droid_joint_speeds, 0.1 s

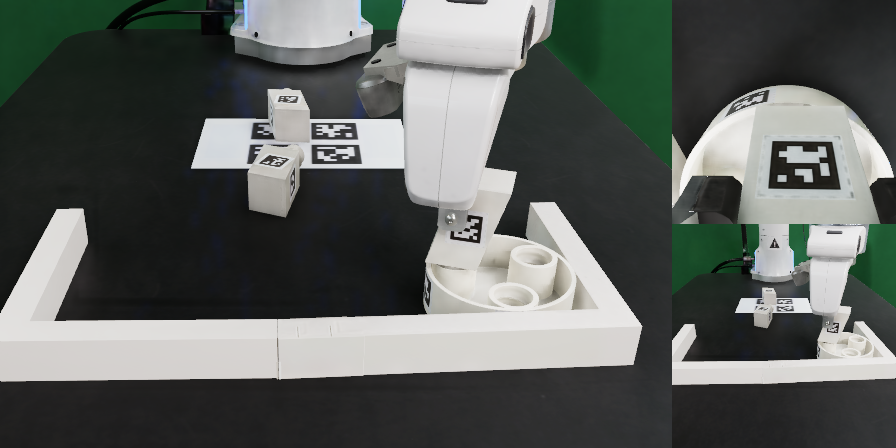R joints 15 33 -9 -117 10 150 -24, 588 61 80, 0 0 -100, -93 38 0, 34. Camera 1060 -76 312, -88 10 -47, 11 99 2

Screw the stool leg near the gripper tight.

[0.38, 0.06, -0.37, 0.01, 0.41, -0.02, 1.68, 0.70]
